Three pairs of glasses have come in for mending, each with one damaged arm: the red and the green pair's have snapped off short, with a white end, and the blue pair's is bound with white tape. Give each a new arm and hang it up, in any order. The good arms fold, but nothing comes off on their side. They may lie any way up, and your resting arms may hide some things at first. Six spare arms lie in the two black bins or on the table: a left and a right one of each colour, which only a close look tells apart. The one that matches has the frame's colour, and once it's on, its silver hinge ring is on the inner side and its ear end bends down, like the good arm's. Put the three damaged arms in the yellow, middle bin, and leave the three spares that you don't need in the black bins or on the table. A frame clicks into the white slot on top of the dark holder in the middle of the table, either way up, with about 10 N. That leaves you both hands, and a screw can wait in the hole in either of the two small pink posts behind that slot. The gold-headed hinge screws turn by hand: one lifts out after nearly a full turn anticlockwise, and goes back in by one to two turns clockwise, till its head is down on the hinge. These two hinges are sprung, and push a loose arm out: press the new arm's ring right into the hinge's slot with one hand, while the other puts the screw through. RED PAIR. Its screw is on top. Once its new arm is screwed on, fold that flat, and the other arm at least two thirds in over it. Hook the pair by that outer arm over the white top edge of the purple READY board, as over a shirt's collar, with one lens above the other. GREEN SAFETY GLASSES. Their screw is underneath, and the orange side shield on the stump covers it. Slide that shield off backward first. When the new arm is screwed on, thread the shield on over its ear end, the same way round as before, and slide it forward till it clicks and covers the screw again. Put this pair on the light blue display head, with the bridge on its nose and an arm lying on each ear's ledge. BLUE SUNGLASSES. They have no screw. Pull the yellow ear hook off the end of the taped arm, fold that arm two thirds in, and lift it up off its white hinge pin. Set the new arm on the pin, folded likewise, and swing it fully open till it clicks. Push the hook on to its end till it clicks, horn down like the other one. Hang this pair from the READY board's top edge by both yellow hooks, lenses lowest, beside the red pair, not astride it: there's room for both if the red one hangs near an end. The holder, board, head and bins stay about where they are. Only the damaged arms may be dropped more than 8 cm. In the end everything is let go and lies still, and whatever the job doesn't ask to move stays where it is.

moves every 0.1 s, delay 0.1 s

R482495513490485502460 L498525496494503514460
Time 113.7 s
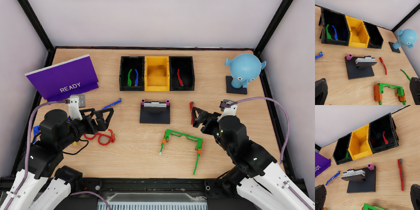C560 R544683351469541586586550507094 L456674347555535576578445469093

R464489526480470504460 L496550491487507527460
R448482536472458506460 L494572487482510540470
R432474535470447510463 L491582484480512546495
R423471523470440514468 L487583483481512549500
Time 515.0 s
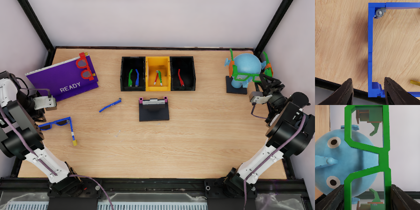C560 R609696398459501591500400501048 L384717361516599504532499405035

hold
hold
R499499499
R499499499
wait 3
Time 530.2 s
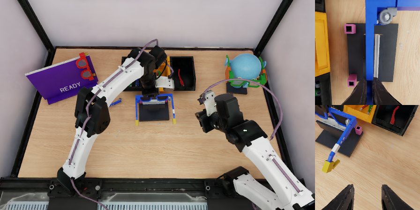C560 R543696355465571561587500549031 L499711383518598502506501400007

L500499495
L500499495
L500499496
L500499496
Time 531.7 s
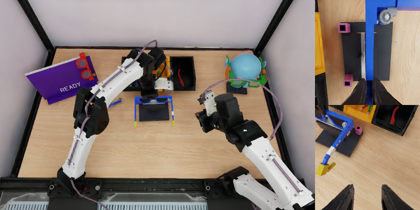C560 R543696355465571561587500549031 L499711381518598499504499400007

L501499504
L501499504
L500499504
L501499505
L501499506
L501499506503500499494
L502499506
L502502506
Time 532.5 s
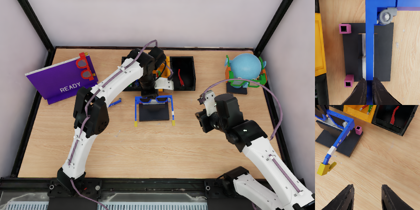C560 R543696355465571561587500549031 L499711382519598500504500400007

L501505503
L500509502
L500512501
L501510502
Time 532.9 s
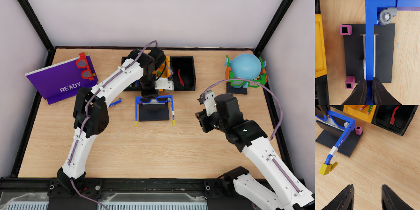C560 R543696355465571561587500549031 L499713382519598500504500400007

L501508503
L501511503
L500513503
L500514503
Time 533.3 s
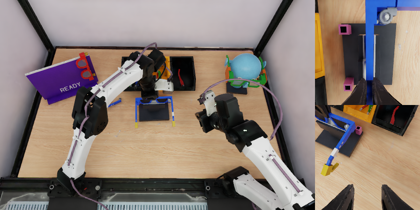C560 R543696355465571561587500549031 L499714382520598501505500400007

L500511503
L500510503
L501510503
L500510503
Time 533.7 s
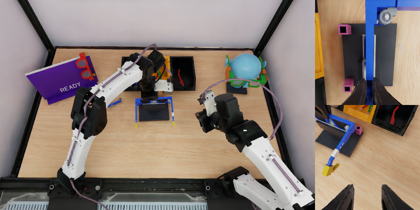C560 R543696355465571561587500549031 L499715382520598502505501400007

L500510503
L500510503
L500510503
L500510503
L500510503
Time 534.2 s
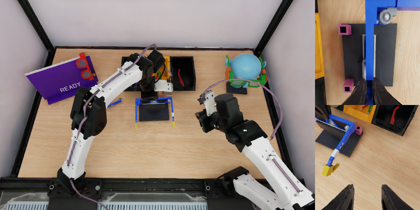C560 R543696355465571561587500549031 L499715382521598502505501400007

L497517499497500504494
L493524495494500506494
L490529492492500508494
L488533489491499509494
L487537487489500510494
L487537486489500510494
L485537485488499511494
L484535483488500511494
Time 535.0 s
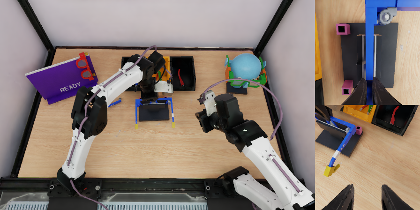C560 R543696355465571561587500549031 L499717382520598501505500400007

L483536482487499512494
L482538480486499513494
L481540479486499513494
L480542480486499514494
L480542480486499513494
L480542480486499513494
L480542480486499513494
L480542480486499514494
L480542480486499514494
L480542480486499513494
L479541480486499513494
L480541480486499513494
L480542480486499513494
L480542480486499513494
L485531485489500510494
L491520491493500507494
L496510496497500503494
L501500501500500500494
R485507499487508497500 L500500500500500500521
R471515498473516493500 L500501500500500501521
R458520497461523489500 L499501500500500501519
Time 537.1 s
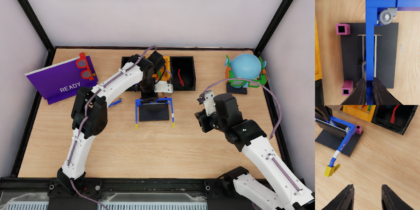C560 R541697355467574558587501548031 L499717382520598502505501400017

R459521496455530486500 L497502499
R468522491454535484500 L497494498499500492500
R473519484453536483500 L497487497499500483500
R485518481464529486500 L497485495500501474500
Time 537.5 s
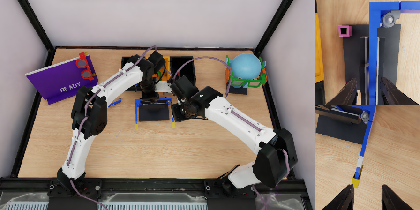C560 R521706359488597522597507524031 L499718382523597502505500400027

R495522477471521488500 L497480500501501467500
R507515473481513491500 L501481503503502463500
R508503477488507494500 L508481505504504460500
R505496484493504496500 L513481504505505468500
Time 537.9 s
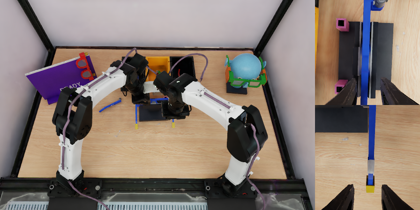C560 R518712356497600504600503507031 L494717380544590502509498400027

R504493488495502497500 L515482504504505478500
R504493489496501498500 L516483503504505486500
R504493490496501498500 L512486501503504491500
R503494491497500498500 L508489498501503493500
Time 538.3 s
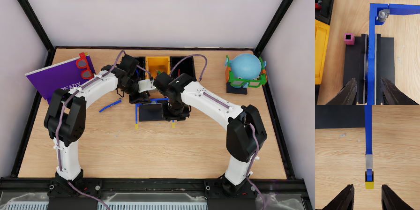C560 R518712355498600502600502505031 L495715382560580504508500400027

R503495493497500498500 L506491496500503495500
R503497495 L504492496500502496500
R503499497 L503495497
R502501499 L501498498
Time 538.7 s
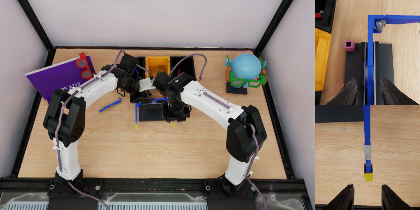C560 R519711353500600499600500504031 L497712382564577504505500400027

hold
L499502500
hold
hold
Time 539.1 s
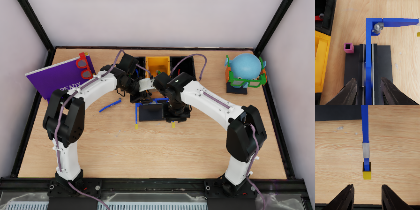C560 R519711353500600499600500504031 L497712382564576503505500400027

hold
R500507501 L503506501
R500514502 L507510502
R500518501 L509513503
R501523501500499500500 L511518503
R500522501 L509518502
R499522503 L506519501497498502500
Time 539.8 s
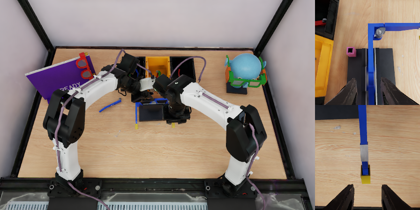C560 R520714352500600498600500504031 L499712382566575505504503400027

R499521503 L502519501496497503500
R499522503 L500518501496497503500
R499519502 L500517501496497503500
R500515502 L500517500496498503500
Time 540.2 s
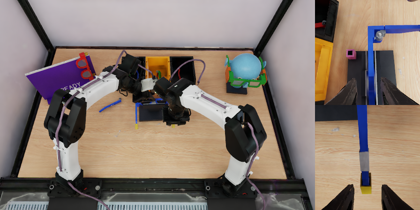C560 R519718352500600499600500504031 L500712383566575505504504400027

R500511501 L500516500496498503479
R501509500 L500511500497498503479
R501509500 L499505501499499502487
R502509499 L499502502
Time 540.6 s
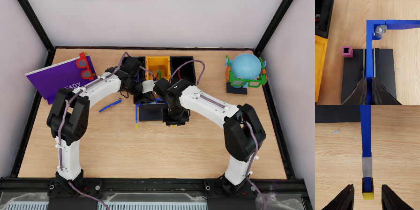C560 R519719353499600499600501504031 L500716382565576503505500400007

R501507499 L499502502
R501505500 L498502502
R500502501 L499502502
L499501502
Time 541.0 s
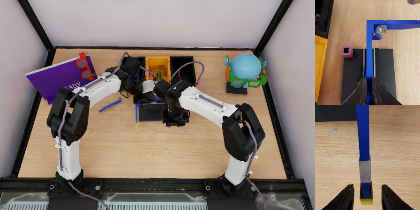C560 R519721353500600499600500505031 L500716382565576503505500400007

R500500500500500500470 L496507500499499503500
R500500499500500500470 L494511498498498505500
R500500499500500500484 L491516496497498506500
R501500499500500500490 L489521493495498508500
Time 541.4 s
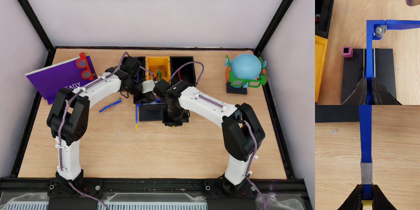C560 R519721353499600499600501505011 L500716382565576503505500400007

R501500499500500500491 L487526491494498509500
R501500499500500500491 L484530489492498511500
L482534487491497512500
L481537486490497513500
L480539485490497514500
L480539485490497514500
L478542484489497515500
L477544483488497516500
L476547482488497516500
L475549481487496517500
L475548482488496517500
L475548482488496517500
L475548482488497517500
L475548482488497517500
L475548482488497517500
L475548482488497517500
L475548482488497517500
L475548482488497517500
R503501490496500498490 L475548482488496517500
R506502480491499497490 L475548482488496517500
R509504472488499496490 L474547487490496517500
R512506465485499494490 L474546491491495517500
R512506465484499494490 L474546491491495517500
R512504467486499494490 L474546493492495517500
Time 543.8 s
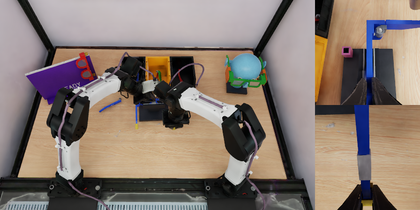C560 R520722349500600494600500506011 L500716382565576503505500400007

R509502474489500495490 L473546496493494517500
R505503481493500497490 L473546495492494517500
R502502486496500498490 L473546494492495517500
R498501494500500500490 L474547490491495517500
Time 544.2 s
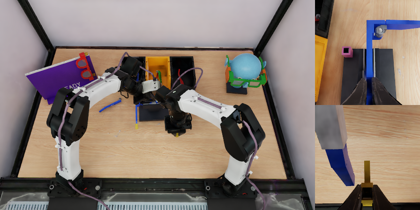C560 R523724343505599485600496506011 L500716382565576503505500400007

R496499500504500501490 L475548486489496517500
R494498503505501502490 L474548486489496517500
R492498506507501503490 L474548484488496517500
R491499509508501503490 L475549482487496517500
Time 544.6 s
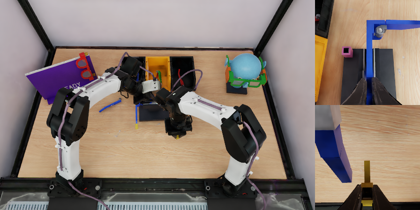C560 R523724341504599485600497507011 L500716382565576503505500400007

R491500510508501503490 L475549481487497517500
R491500511510502503490 L475549481487497517500
R490500512512502503490 L475548482487497517500
R492499510510502503490 L475548482488497517500
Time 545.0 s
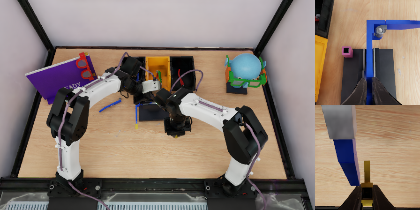C560 R522725343502599490600499507011 L500716382565576503505500400007

R492498510508502502490 L475548482488497517500
R494498509506502501490 L475548482488497517500
R495499507505502500490 L475548482488497517500
R496499506504501500490 L475548482488497517500
